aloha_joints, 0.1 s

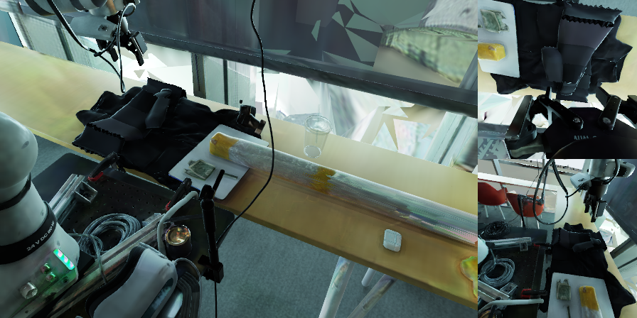R joints 4 6 17 -130 -11 147 22, 543 196 270, 20 -1 -98, -13 99 -3, 89. Camera -152 -544 745, 66 34 -67, 47 -89 0
[0.070, 0.111, 0.294, -2.270, -0.187, 2.567, 0.378, 1.00]

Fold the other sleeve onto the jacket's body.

[0.069, 0.107, 0.288, -2.281, -0.193, 2.587, 0.387, 1.00]
